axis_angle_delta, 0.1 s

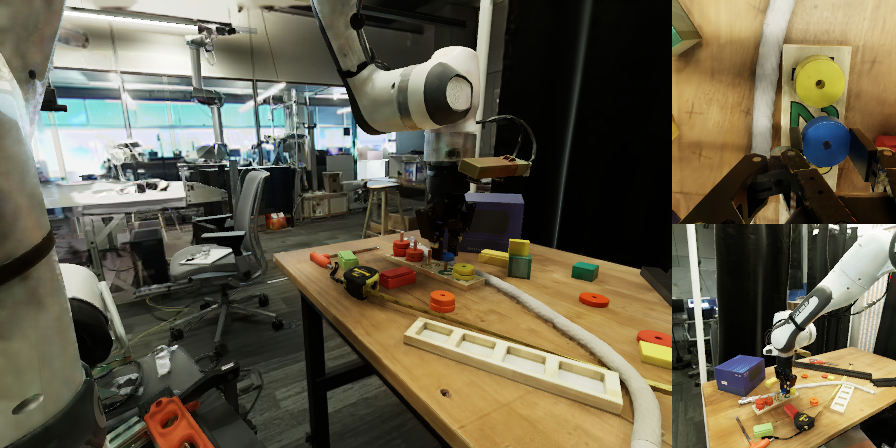R 602 26 51, 0 0 -100, -99 13 0, 36. Camera 63 -302 246, 62 75 -22, 76 -65 -3

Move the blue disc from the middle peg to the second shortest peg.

position: 0.0 0.1 -0.1; rotation: 0.50 0.78 -0.38 0.3; gripper: 0.0
